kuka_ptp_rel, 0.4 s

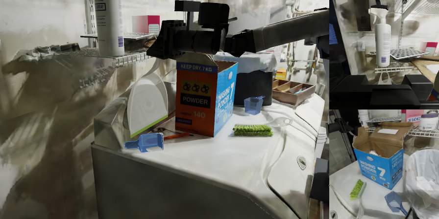R joints 30 105 91 18 31 -3, 529 205 319, 100 -2 5, -2 -100 2, 29. Camera 87 840 403, 51 -80 -32, -85 -53 0

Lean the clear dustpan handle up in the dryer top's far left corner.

PTP_REL {A1 -2.34, A2 8.68, A3 7.11, A4 1.66, A5 -2.01, A6 0.41}
GRIP(0.0)
